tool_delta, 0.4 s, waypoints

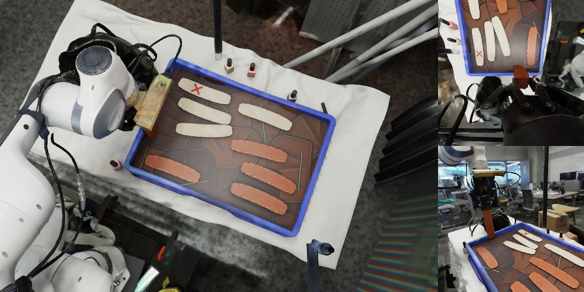R -224 1002 316, 5 100 -1, -37 1 -93, 41. Camera 1272, 0 97 22, 100 0 0

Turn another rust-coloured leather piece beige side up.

R500495501500500499484
